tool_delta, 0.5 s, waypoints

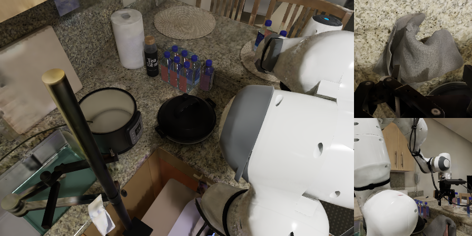R 360 657 548, 0 100 0, -80 0 -60, 87. Camera 934, 0 79 62, 100 0 0

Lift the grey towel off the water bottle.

R489501604500500501501
